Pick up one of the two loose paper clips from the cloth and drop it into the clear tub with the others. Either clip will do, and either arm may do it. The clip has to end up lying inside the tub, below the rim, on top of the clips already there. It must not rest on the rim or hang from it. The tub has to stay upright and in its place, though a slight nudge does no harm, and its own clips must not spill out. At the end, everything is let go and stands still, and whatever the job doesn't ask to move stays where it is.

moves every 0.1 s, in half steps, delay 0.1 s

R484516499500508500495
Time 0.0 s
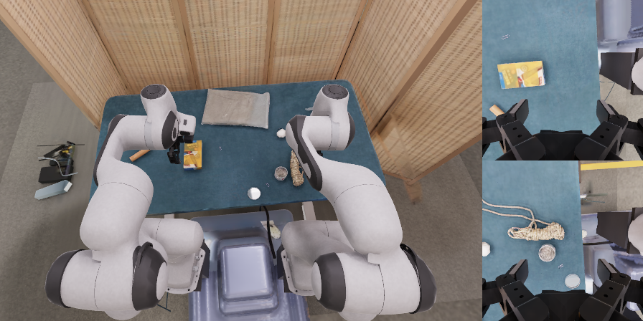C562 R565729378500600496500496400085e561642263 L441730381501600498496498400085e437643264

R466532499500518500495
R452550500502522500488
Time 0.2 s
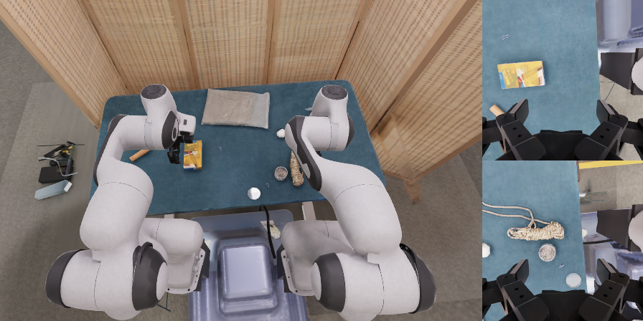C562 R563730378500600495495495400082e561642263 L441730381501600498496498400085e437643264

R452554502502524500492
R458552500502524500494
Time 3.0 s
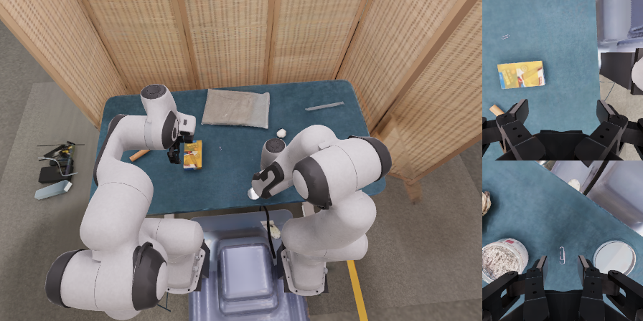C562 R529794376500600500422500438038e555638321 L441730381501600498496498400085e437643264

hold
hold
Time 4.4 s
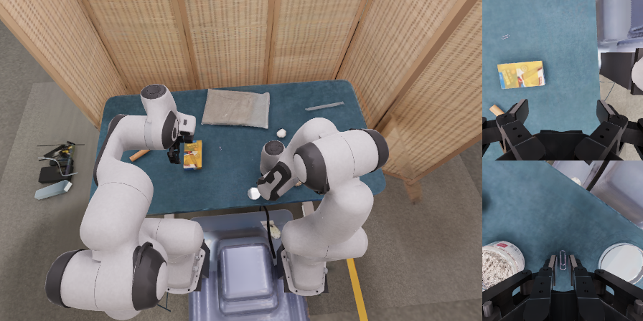C562 R529799376500600499421500438016e557641329 L441730381501600498496498400085e437643264

R498504502
R500504500
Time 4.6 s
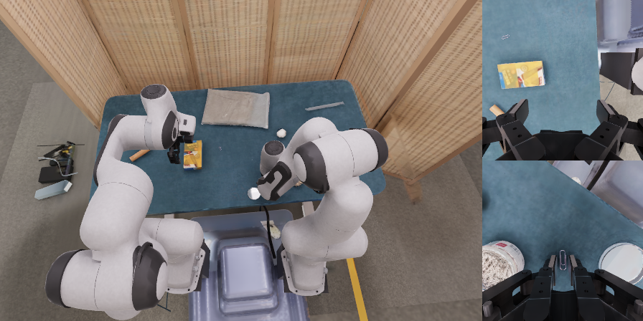C562 R529799377500600500421500438016e557641330 L441730381501600498496498400085e437643264

R500504500500500502484
R500504500500500502484
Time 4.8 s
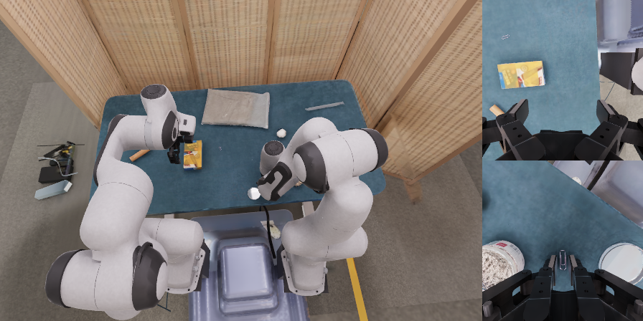C562 R529799376500600500422500438015e557641330 L441730381501600498496498400085e437643264

R502504502500500502487
R504502502500500500494
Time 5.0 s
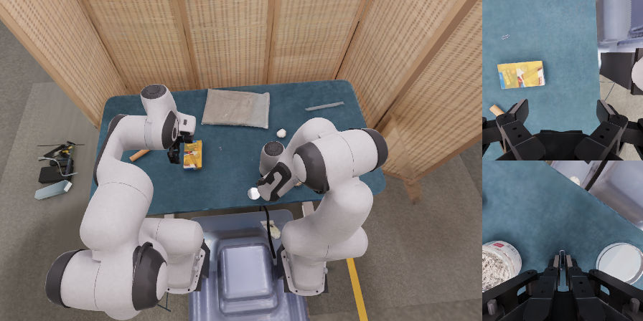C562 R529799376500600500421500438006e557641329 L441730381501600498496498400085e437643264

R500500500500500500494
R500500500500500500494
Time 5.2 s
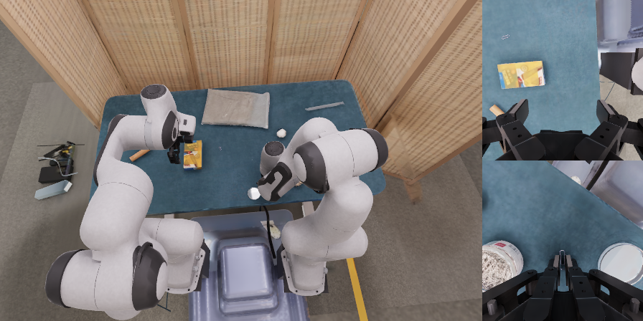C562 R529799376500600500421500438007e557641330 L441730381501600498496498400085e437643264

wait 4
R500488500
R500474500
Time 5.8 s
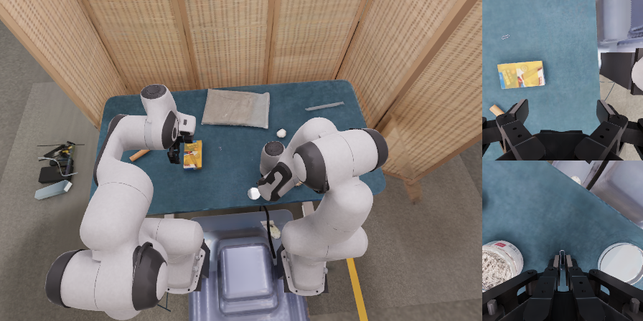C562 R529799376499600500421500438007e557641329 L441730381501600498496498400085e437643264

R504452500
R506442499
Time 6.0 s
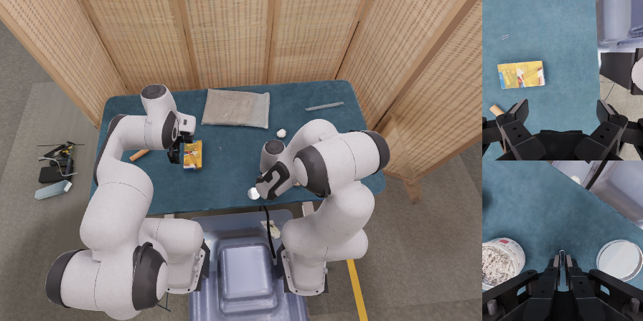C562 R529796377499600500421500438007e556639325 L441730381501600498496498400085e437643264

R508440501
R512446505
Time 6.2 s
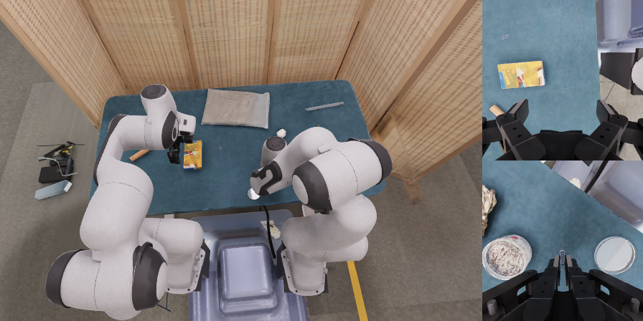C562 R529789377500600500421500438007e554637315 L441730381501600498496498400085e437643264

R510470503
R504494500
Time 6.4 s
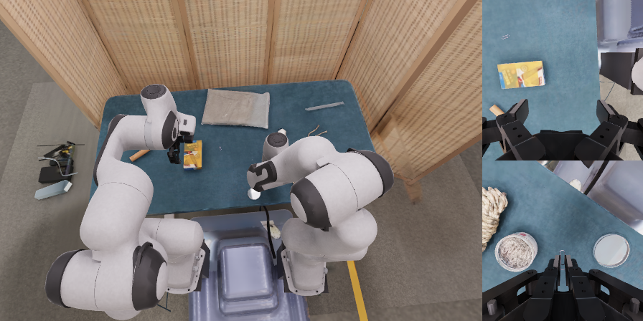C562 R530784378500600500421500438007e552636308 L441730381501600498496498400085e437643264

R498506498
hold
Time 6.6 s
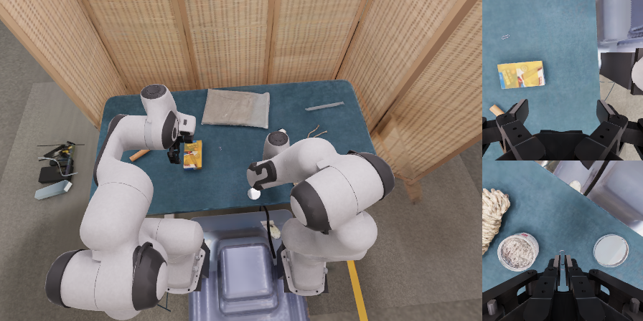C562 R530784378499600500422499438007e552636307 L441730381501600498496498400085e437643264

hold
hold
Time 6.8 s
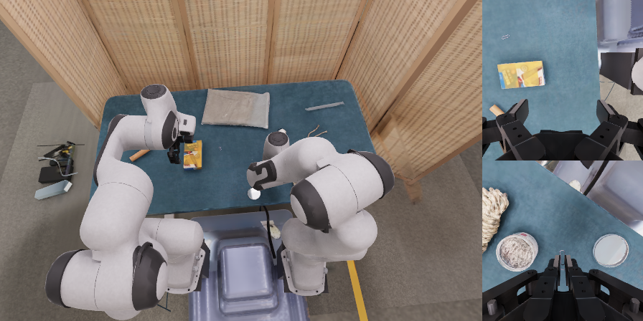C562 R530784378499600500421500438007e552636307 L441730381501600498496498400085e437643264

hold
R524496518
R543492534
R551492539
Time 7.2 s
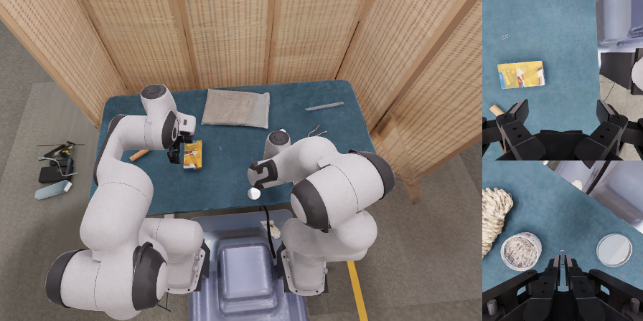C562 R533784380500600500421500438007e553636308 L441730381501600498496498400085e437643264

R522498520
R509512511
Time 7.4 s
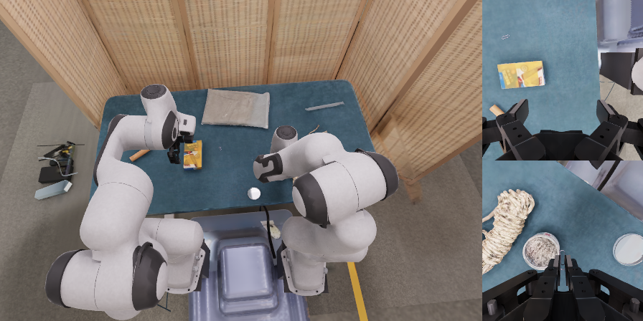C562 R538783384500600500421500438007e554636309 L441730381501600498496498400085e437643264

R511518511
R519520518
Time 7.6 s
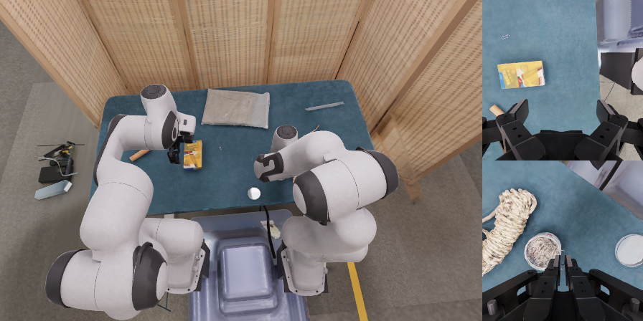C562 R539784384500600500422500438007e555636311 L441730381501600498496498400085e437643264

R517516516
R509510511
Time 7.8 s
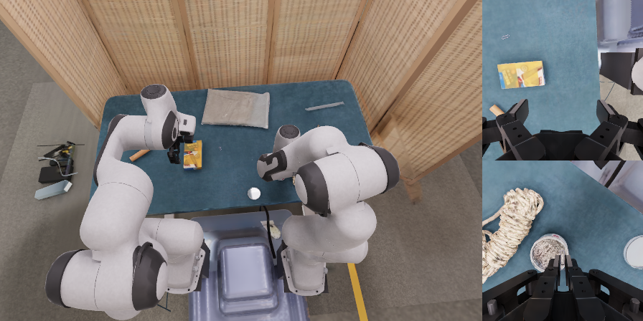C562 R541786386500600500421500438007e556637315 L441730381501600498496498400085e437643264

R505508507
R507510509
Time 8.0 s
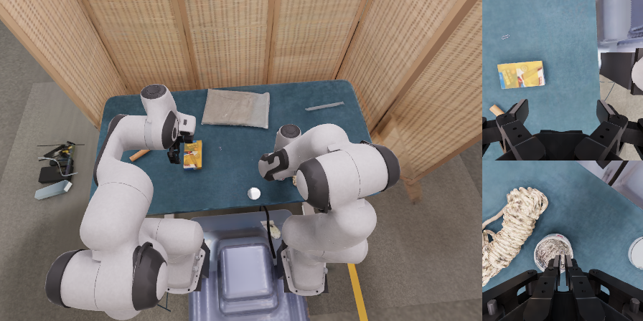C562 R542787387500600500421500438007e557637317 L441730381501600498496498400085e437643264

R509510511
R509510511
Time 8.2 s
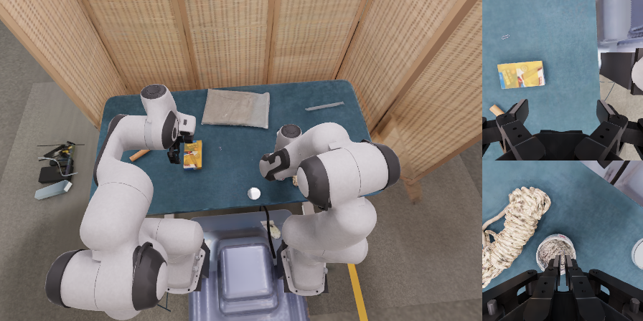C562 R543788388500600500421500438007e558637318 L441730381501600498496498400085e437643264

R505506507
R500504502
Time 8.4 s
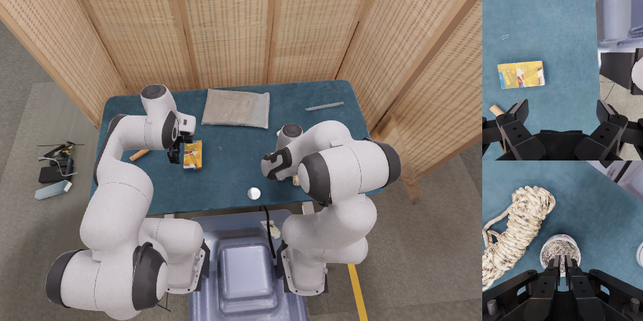C562 R545788389500600500421500438007e559638320 L441730381501600498496498400085e437643264

hold
hold
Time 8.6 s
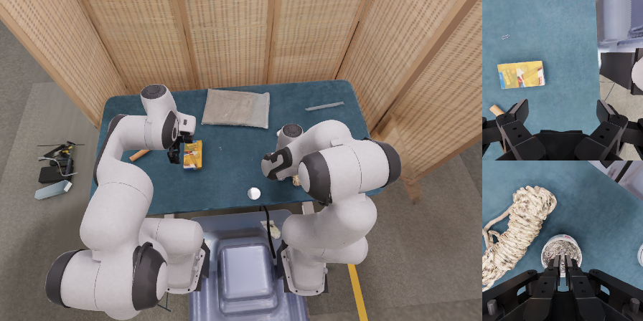C562 R545788389500600500421500438007e559638320 L441730381501600498496498400085e437643264

hold
R498500500500500500519
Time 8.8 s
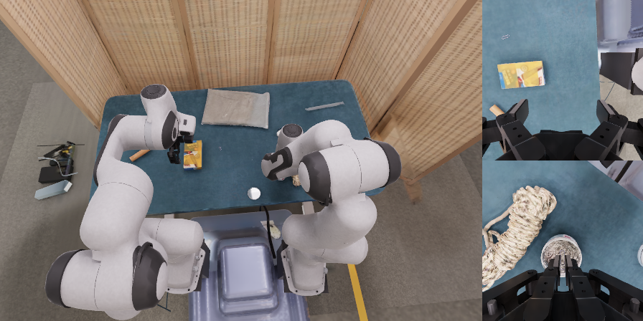C562 R544789389500600500421500438007e559638320 L441730381501600498496498400085e437643264

R498500500500500500519
R498496500500500500539
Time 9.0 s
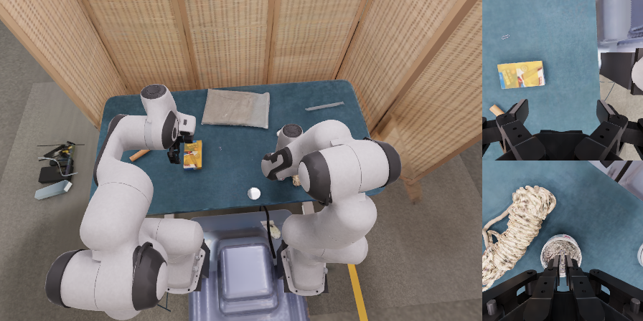C562 R544789389500600500421500438016e559638320 L441730381501600498496498400085e437643264

R500492500500500500531
R500476500500500500540
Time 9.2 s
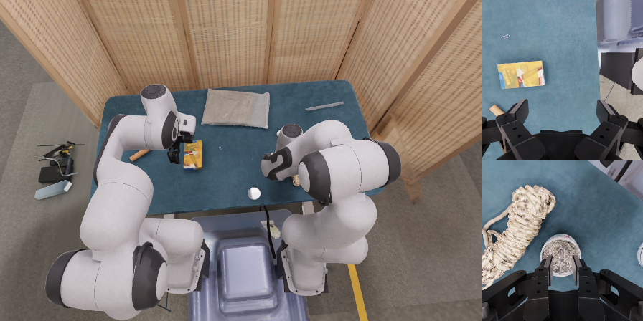C562 R544788389500600500421500438033e559638319 L441730381501600498496498400085e437643264

R500460498500500500535
R498438498500500500540
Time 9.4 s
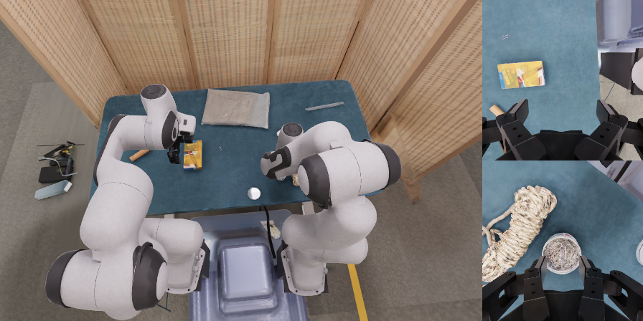C562 R544786389500600500421500438046e558637316 L441730381501600498496498400085e437643264

R498426496498500500535
R500422496498500500527
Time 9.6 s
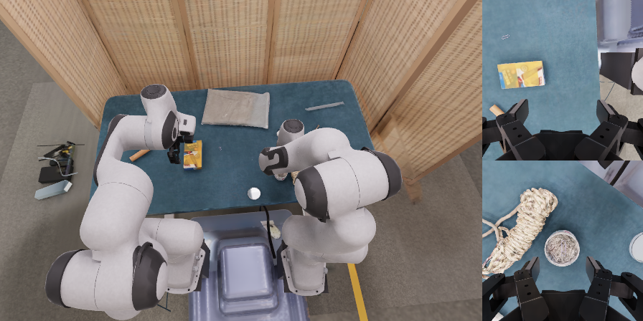C562 R544779389500600501421500438062e555636309 L441730381501600498496498400085e437643264

R500424498498500502519
R500458498500498502510
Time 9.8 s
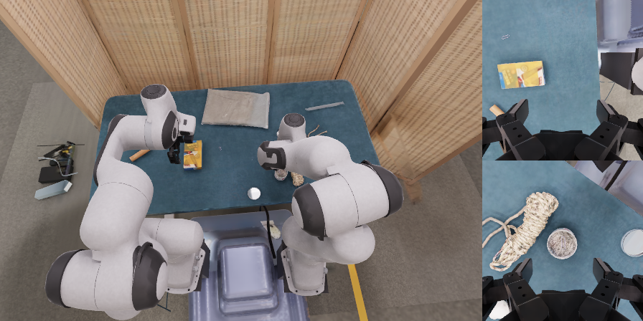C562 R544769389500600500421500439083e553635298 L441730381501600498496498400085e437643264

R498490498
R498508496
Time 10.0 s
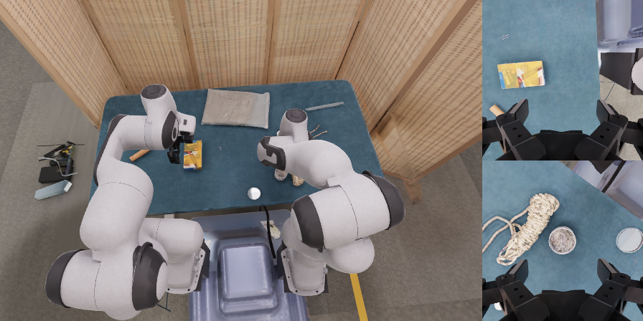C562 R544767389500600500422500438085e552635295 L441730381501600498496498400085e437643264

hold
hold
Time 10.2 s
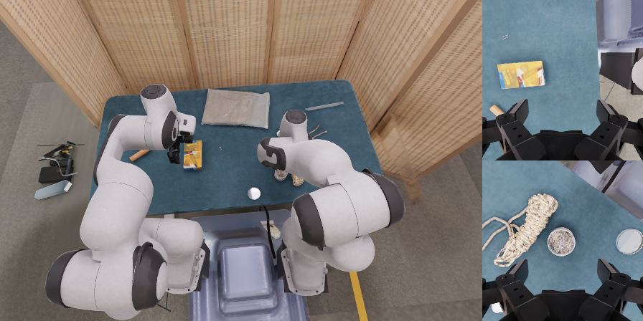C562 R544768389500600500422500438085e553635296 L441730381501600498496498400085e437643264

hold
hold
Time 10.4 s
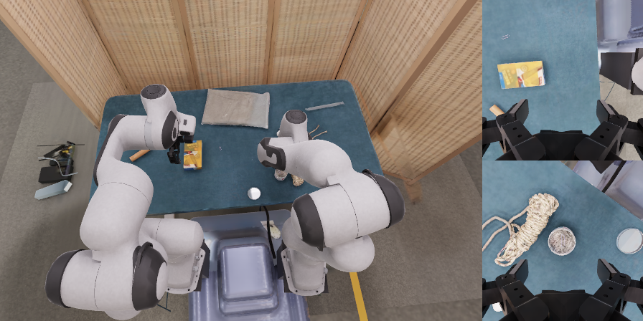C562 R544767389500600500422500438085e553635296 L441730381501600498496498400085e437643264

hold
hold
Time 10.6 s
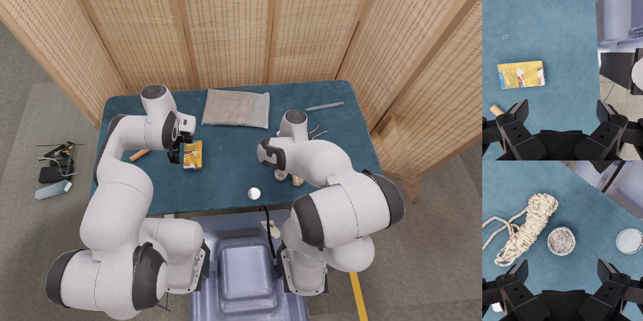C562 R544767389500600500422500438085e553635296 L441730381501600498496498400085e437643264

hold
hold
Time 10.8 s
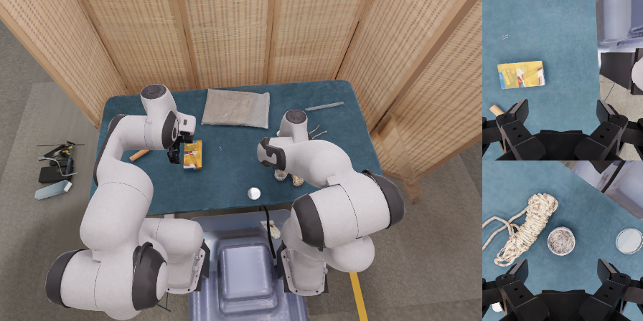C562 R544767389500600500422500438085e553635295 L441730381501600498496498400085e437643264

hold
hold
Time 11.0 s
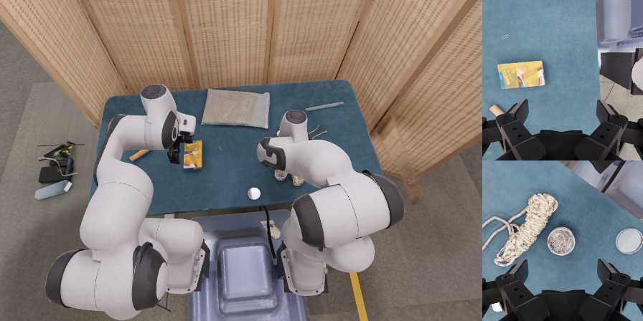C562 R544767389500600500422500438085e553635295 L441730381501600498496498400085e437643264

hold
hold
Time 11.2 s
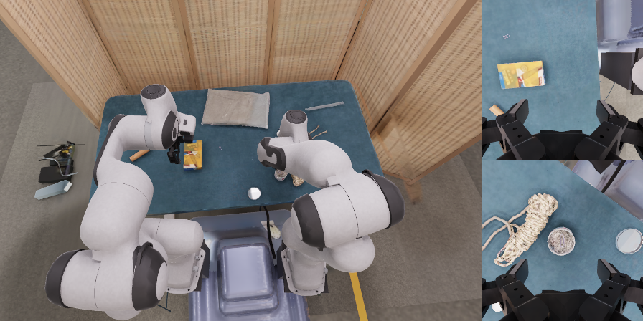C562 R544767389500600500422500438085e553635295 L441730381501600498496498400085e437643264

hold
hold
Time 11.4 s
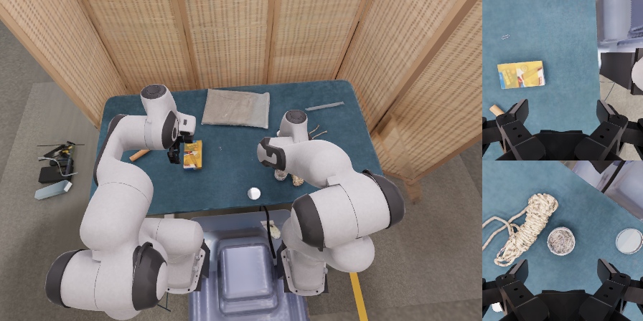C562 R544767389500600500422500438085e553635295 L441730381501600498496498400085e437643264

done
